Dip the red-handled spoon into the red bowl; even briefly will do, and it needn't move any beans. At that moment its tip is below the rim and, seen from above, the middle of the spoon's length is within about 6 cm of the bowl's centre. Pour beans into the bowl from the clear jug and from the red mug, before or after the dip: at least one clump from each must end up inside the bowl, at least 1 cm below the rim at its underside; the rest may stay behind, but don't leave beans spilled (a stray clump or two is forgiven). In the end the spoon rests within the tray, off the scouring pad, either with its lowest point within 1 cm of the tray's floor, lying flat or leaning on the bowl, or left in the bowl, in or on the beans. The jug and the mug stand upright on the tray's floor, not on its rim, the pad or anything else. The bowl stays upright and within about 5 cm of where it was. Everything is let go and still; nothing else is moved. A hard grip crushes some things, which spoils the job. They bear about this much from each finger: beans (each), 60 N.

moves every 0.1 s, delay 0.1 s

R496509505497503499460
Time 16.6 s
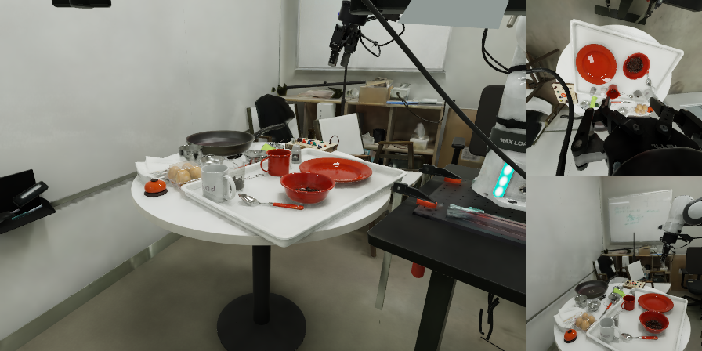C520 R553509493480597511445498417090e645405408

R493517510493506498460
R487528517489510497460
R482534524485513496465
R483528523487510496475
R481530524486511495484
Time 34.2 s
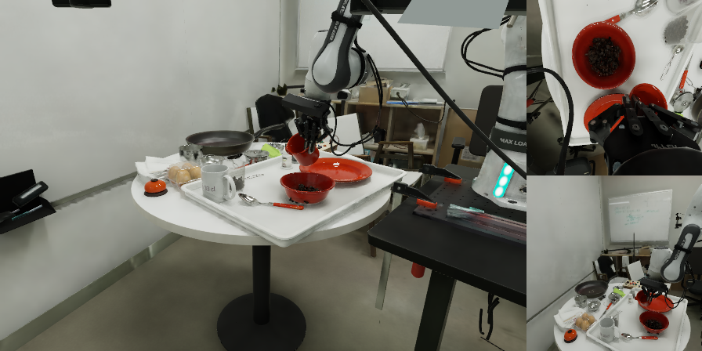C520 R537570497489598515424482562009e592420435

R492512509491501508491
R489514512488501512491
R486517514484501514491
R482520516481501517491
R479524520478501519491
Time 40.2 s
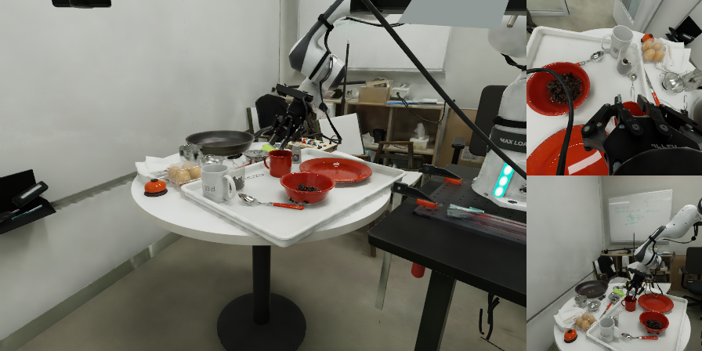C520 R509570513446578469434484574042e606440473

R467502492493500495500
R465506493492500495500
R463509493492500495500
R457510491491500495500
R463511494492500496500
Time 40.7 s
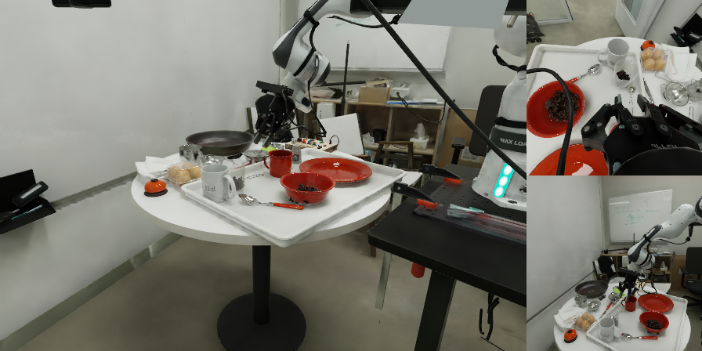C520 R496568507450579465433492574042e597442471

R462511493492500495500
R464512494492500495500
R465511495493500495500
R467511496493500495500
R478512499494500496500
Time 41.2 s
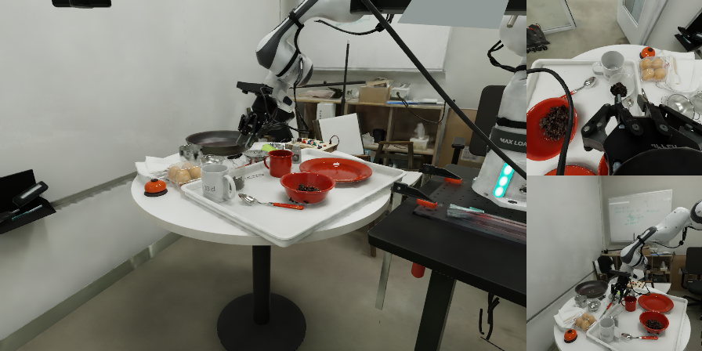C520 R482568503453579460433498574042e590448470

R482512501495500496500
R485512501495500496500
R486511501495500496500
R487511500496500496500
R488511500496500496500
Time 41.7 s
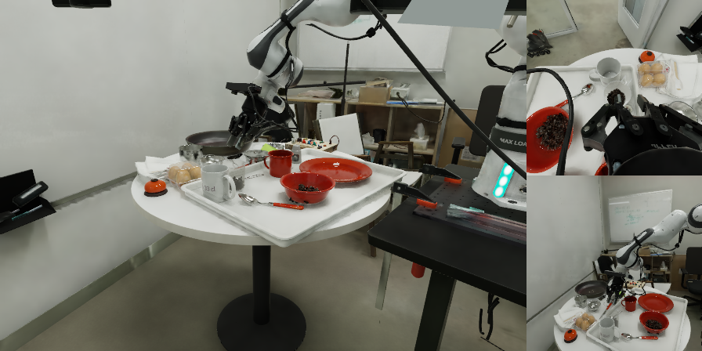C520 R476568502455579458433502574042e586452469

R489511500496500496500
R490511501496500497500
R491511501496500497500
R494512502496500497500
R497512503497500497500
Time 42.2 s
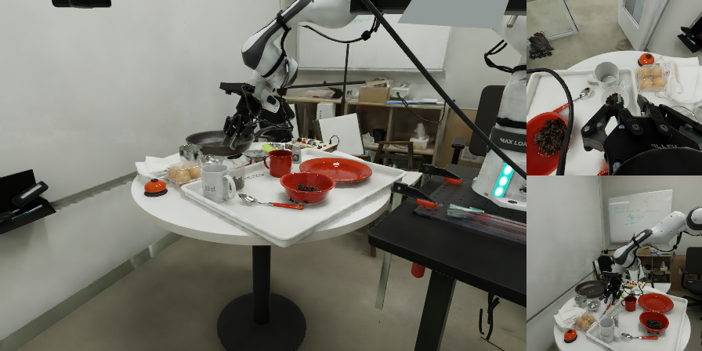C520 R473568500455578457433503575042e584455468

R499511503497500497500
R500511503497500497500
R500511503497500497500
R501511503497500497500
R499509503498500498500
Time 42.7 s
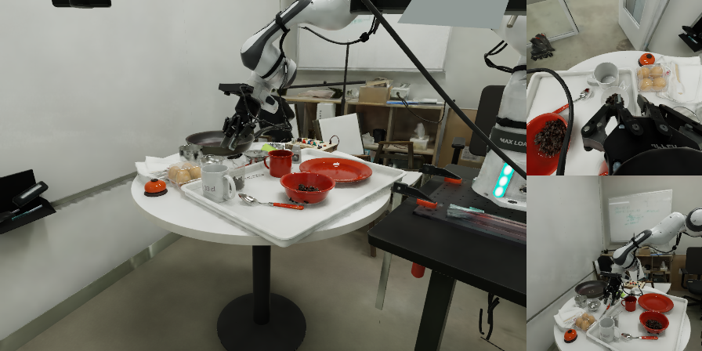C520 R473569500457579456433506574042e584456469

R498506503
R498502502
R498499501
R499497501
R500497500
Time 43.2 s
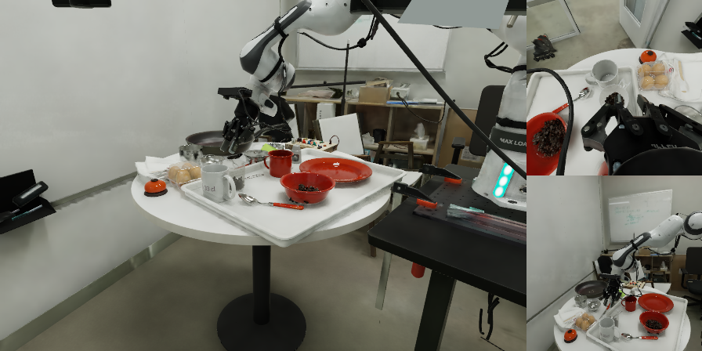C520 R472571501457578455434507574042e583459469

R501498500
R502499499
R502500499
R502500499
R502500499
R502499499
R502499499
R500511496
R498523494
R494533492
R490539492
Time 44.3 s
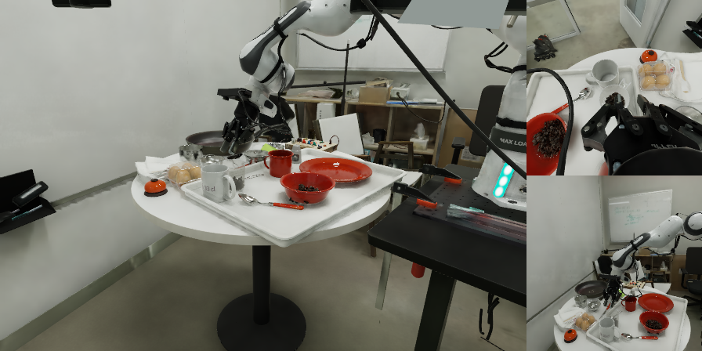C520 R473574499459578454433509574042e582461469

R488533496
R487525501502501502500
R488514506503501503480
R489507508503501503480
R491503509503501503483
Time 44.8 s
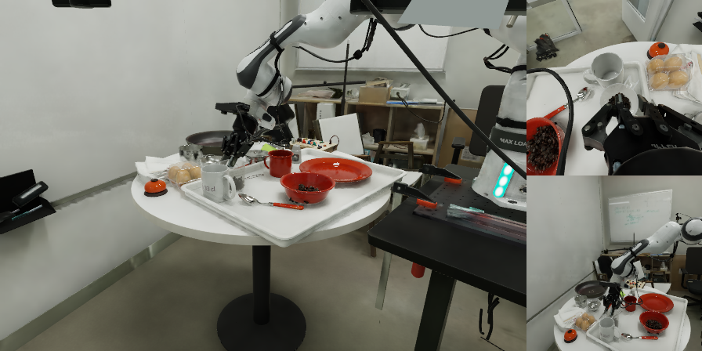C520 R472582496460579453433510574030e580466469

R492503508502500503492
R493504507502500502500
R493505506502500502500
R494505505
R495504503
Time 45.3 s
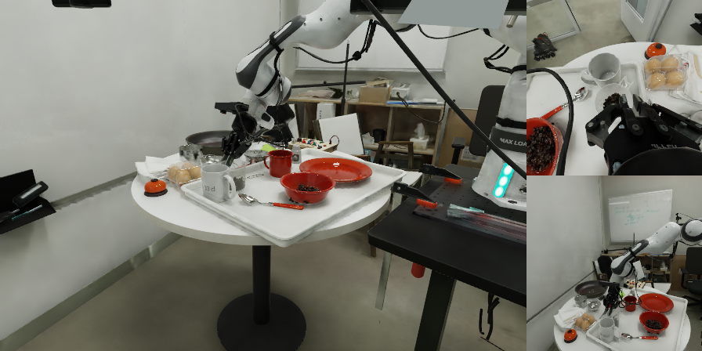C520 R470583498459579454433508574022e579467469

R497502502
R498500501
R500499501
R500499500500500501478
R501499500500500500478
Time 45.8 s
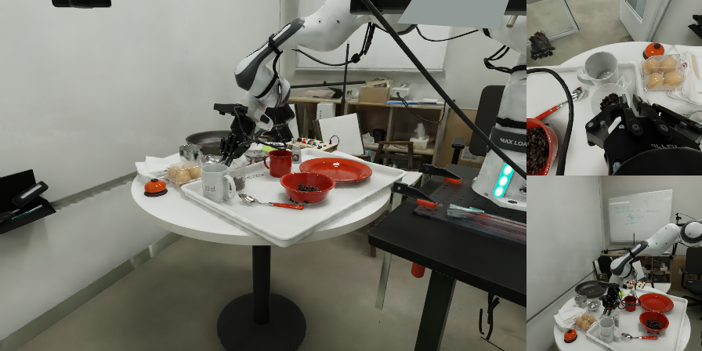C520 R469583498458579455433507574014e579468469

R501499499500500500481
R501499499500500500491
R501499499500500500494
R501499499500500500494
R501499499500500500494
hold
R501499499
R501499499
R501499499
R501486499
R501473499
R502460498
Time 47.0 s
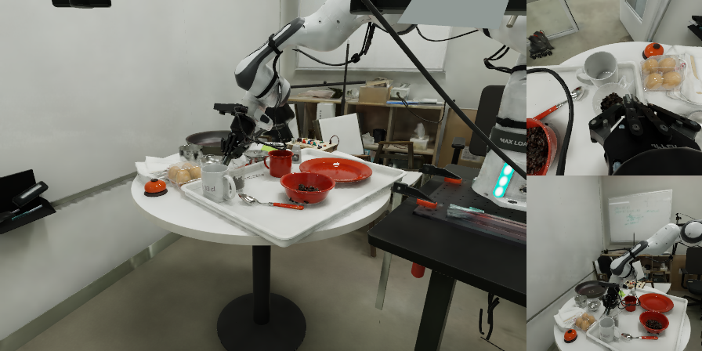C520 R469582499458579455433506574006e579467469

R503451497
R505446495
R507445494497501498494
R509460493496501498494
R510474493495501497494
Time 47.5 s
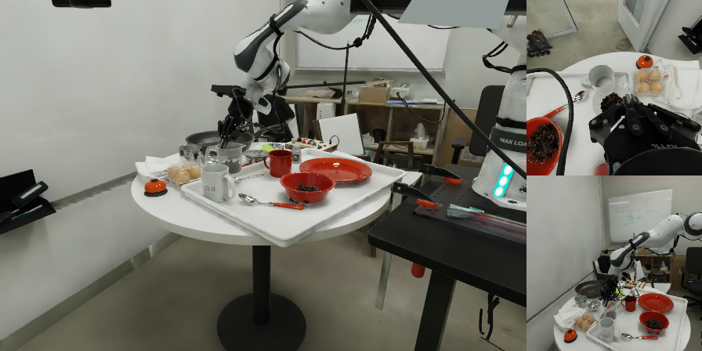C520 R467566500456579458432502574006e581459467

R511487493495502497494
R510494493495502497494
R508495494495502498494
R507493495496502498494
R505492496496501499494
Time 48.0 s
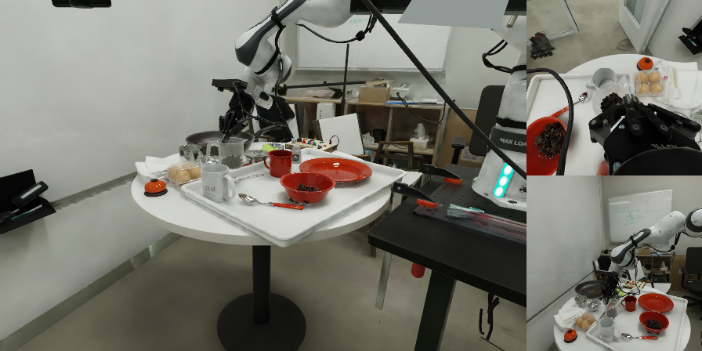C520 R469565499458579456433505574006e582456467

R503492497497501499494
R501494498
R500498499
hold
R499502500
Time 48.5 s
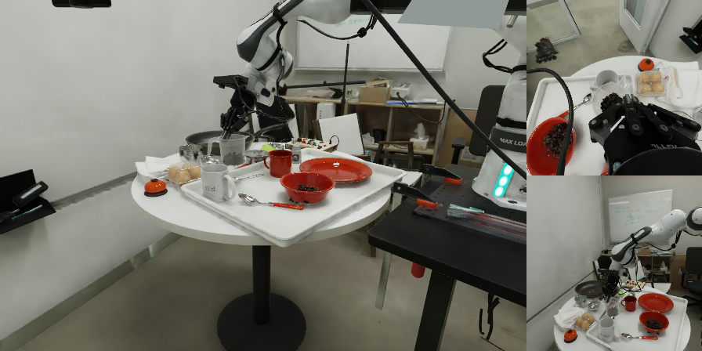C520 R470563498458578455434507574006e583454466

R499502500
R499502501
R498501501
R498501501
R498501501
R498501501
R498501501
R506501500505498498494
R513500499509497495494
R524501498514494491494
R533500496519493488494
R539499495523492486494
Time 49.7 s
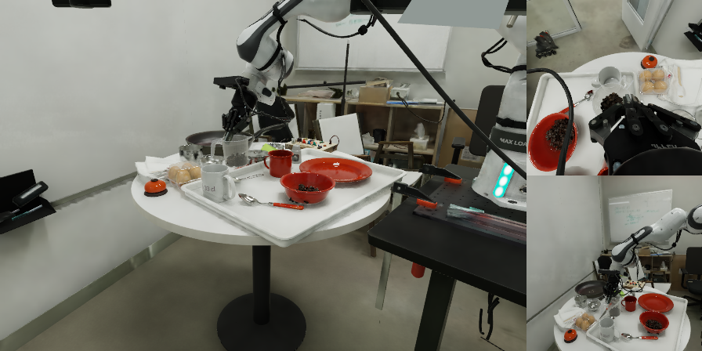C520 R475564497466585460430505571006e582449462

R543498494525492485494
R546497493526492485494
R548497493526492485494
R549498493526491485494
R549498493526491486494
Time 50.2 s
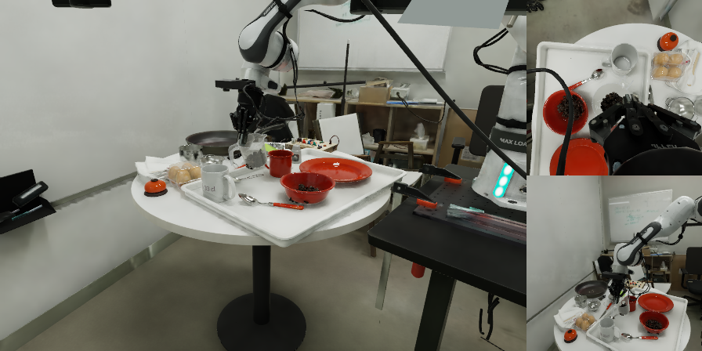C520 R489565496487598485423500564006e581438450

R548497493525491486494
R547497492525491487494
R545496491525490487494
R544496491524489487494
R543496490524489488494
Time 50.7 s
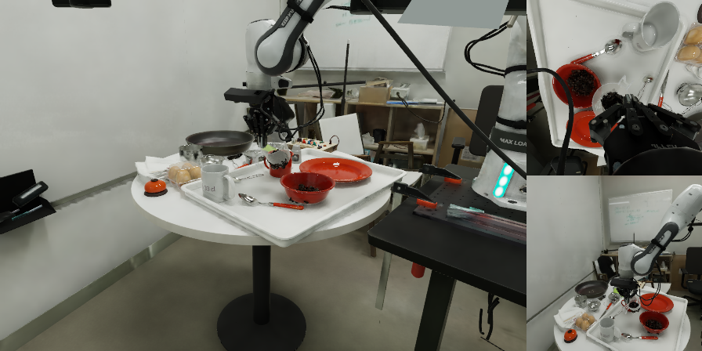C520 R504566494506599512418498557006e581430437

R541496490523489488494
R540497490523489488494
R539497489522488488494
R536499489522488488494
R534500489521489488494
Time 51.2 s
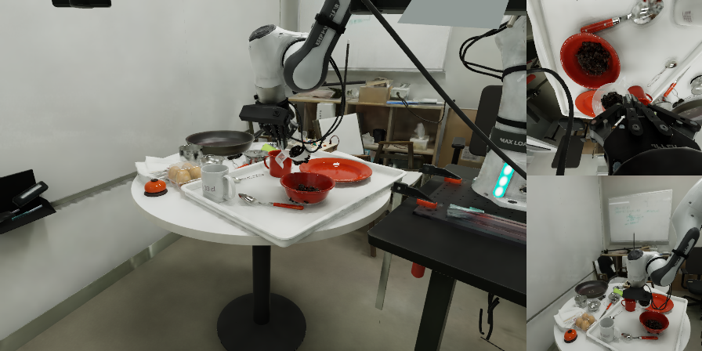C520 R520566492521589541412499547006e580427424

R523500491515491492494
R518502493516492491494
R515503495518493490494
R509504498515494492494
R504507496518494492494
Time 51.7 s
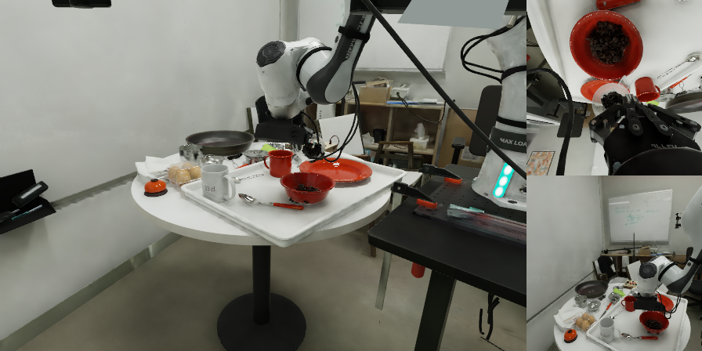C520 R529566489527576559409500542006e578428413

R500508497521495491494
R497506499518495492494
R492507498519495492494
R488506500520495492494
R488505502518495493494
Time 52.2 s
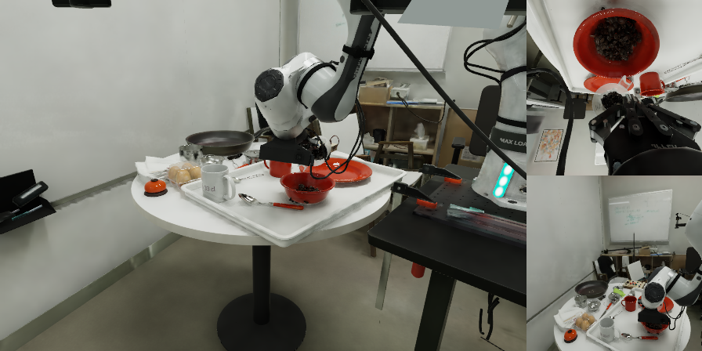C520 R532568487533560573409499542006e572435403

R486505501520495492494
R486504500522495491494
R486503500522495491494e481550458
R485504498521495492494e483552458
R487504499515495494494
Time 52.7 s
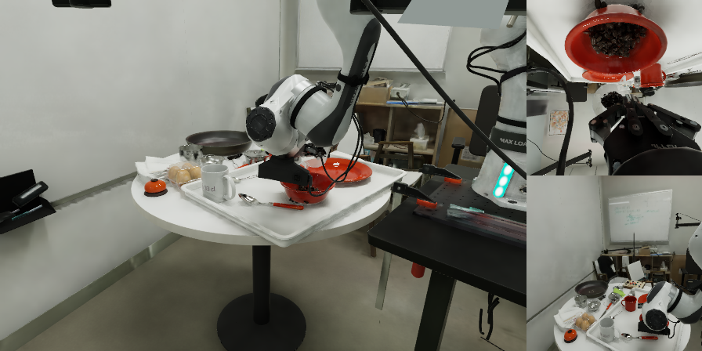C520 R531568486537538585409497541006e567445394

R488504500509496495494
R490504502505497497494
R492502503502498498494
R493502502
R494502500
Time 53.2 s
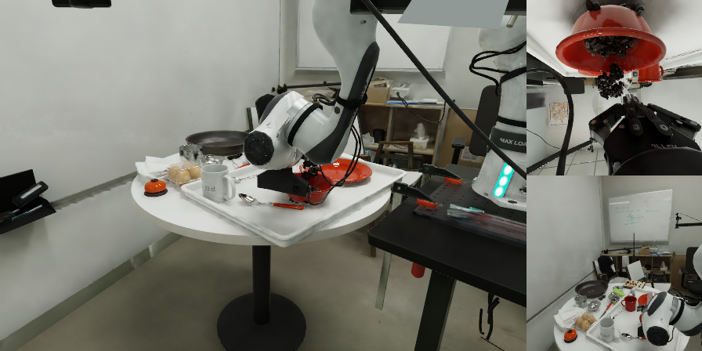C520 R530569486536530588408496539006e565453387

R495503499500498498494
R497503499500498497494
R498503499500499497494
R499502499
R499501498
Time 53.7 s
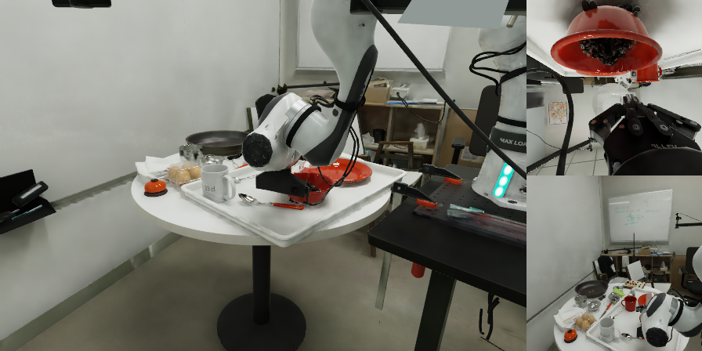C520 R528569486535529589407497537006e565454387

hold
hold
hold
hold
hold
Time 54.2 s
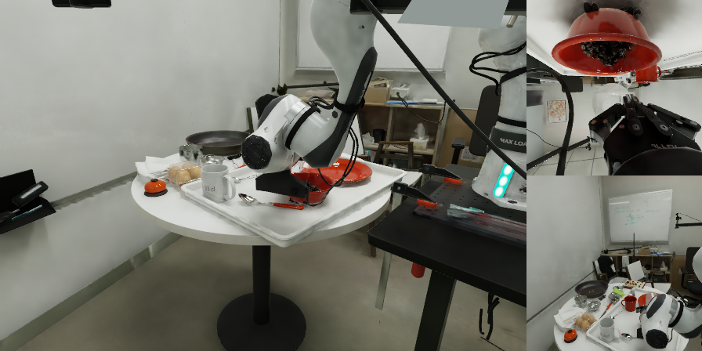C520 R528569486535528589407498537006e565453388

R502501501494500502494
R502501503490500504494
R503500505483500506494
R504499506477500508494
R507495508472501509494e520447534
R508492507470501510494e525442540
R509490504469501511494
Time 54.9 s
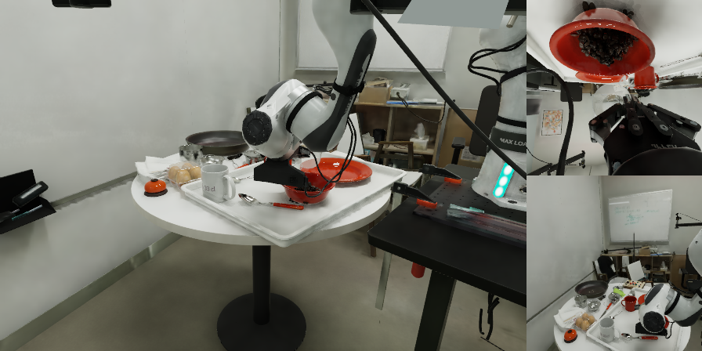C520 R527569489533548581407500537006e567445395

R508490500468500511494
R504490498468500511494
R499490496468499511494
R490490494468499511494
R483491492469498511494
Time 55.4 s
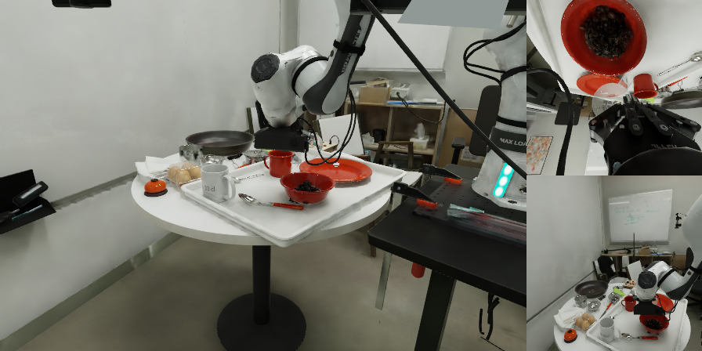C520 R526566492527576559407504537006e575431411

R477492492470497510494
R472494494471497510494
R468497497472497510494
R466500500472497510494
R467503502473497509494
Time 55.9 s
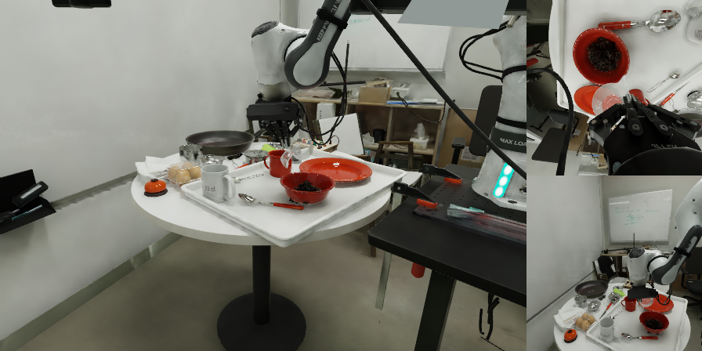C520 R517564491517595527406508532006e582426427

R468505503474497508494
R468508503474497507494
R467512503474497506494
R466516504474498506494
R464519505474498506494
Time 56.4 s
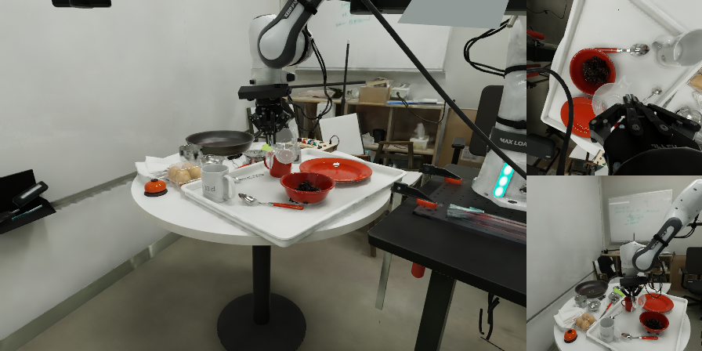C520 R506563490507600493403508525006e583431441

R463522506473498506494
R463524507473498505494
R463525508473499505494
R462526508474499506494
R463529508475499506494
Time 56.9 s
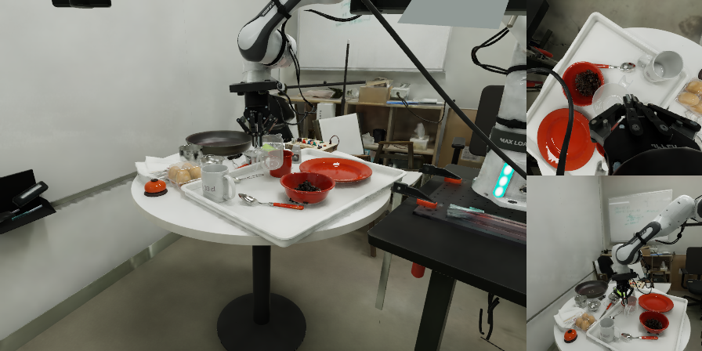C520 R494567491501591457402508516006e579448456

R465532508477500505494
R474528508484501503494
R479531508489501502494
R484530505492501501494
R486528503494501500494
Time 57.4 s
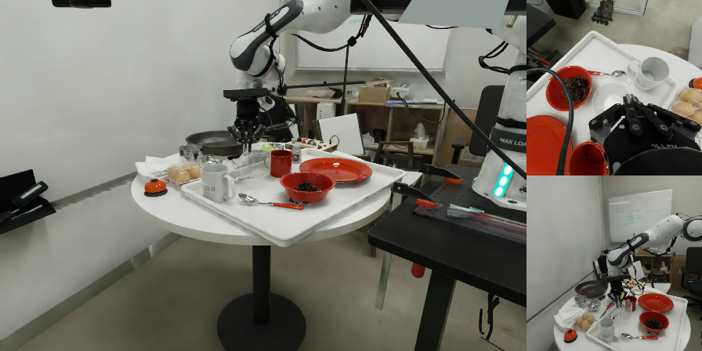C520 R488573492497581442401506513006e576466465

R489525502495502499494
R492524503497503499494
R495522503498503499494
R497521502499503498494
R498520501499503498494
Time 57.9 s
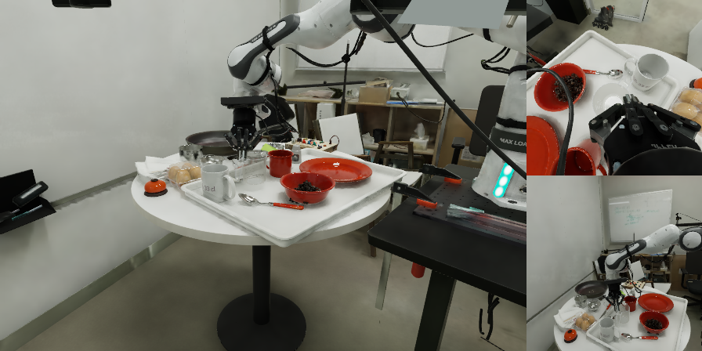C520 R485578493497579439401505512006e575476467

R499520501499503498494
R499519500499503498494
R500517500499502498494
R500514500499502498494
R501512500499502498494
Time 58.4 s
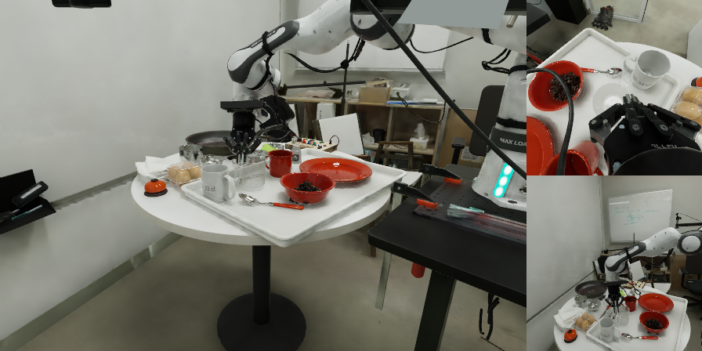C520 R484581493496579438401505512006e574480467

R501512500500503497494
R501511500500503497494
R501510499500503497494
R501508500500503497494
R500504500
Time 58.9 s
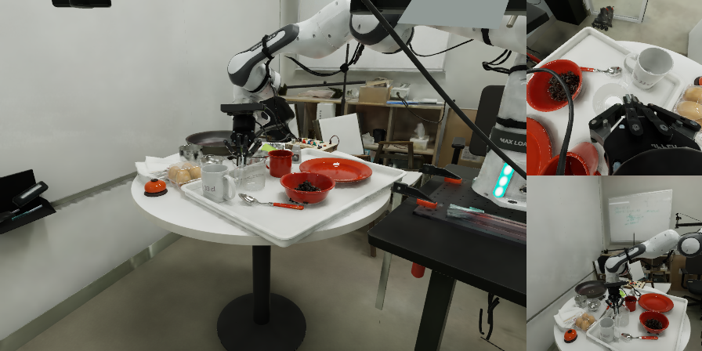C520 R485583493496578438401506513006e574482467

R500502500
R500502500
R501502500
R501502499
R501502499
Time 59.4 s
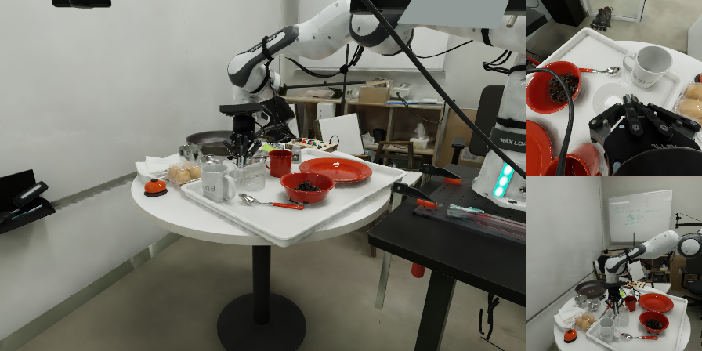C520 R484583493497578438401507515006e574483467

R501502499
R501502499
R501502499
R501502499
R501502500
R501502500
R501502500
R501502500
R501501500
R501501500500499500526
R501501500500499500526
R501501500500499500525
R500498501500500501516
